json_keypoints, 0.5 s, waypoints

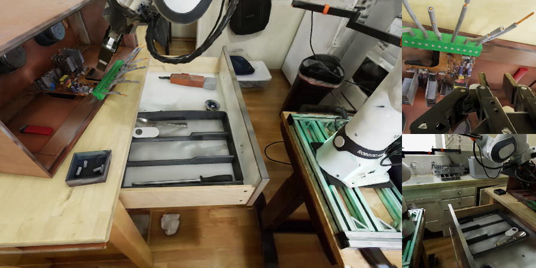R 741 -91 146, 55 6 -83, -11 99 0, 27. Camera 494 381 414, -3 -67 -74, -100 -2 6
{"arm": {"points": [674.7, -97.9, 245.6, 743.2, -114.0, 145.6, 738.1, -67.6, 145.5]}}

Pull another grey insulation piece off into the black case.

{"arm": {"points": [665.3, -241.6, 265.7, 711.9, -249.2, 152.9, 695.6, -205.5, 152.9]}}
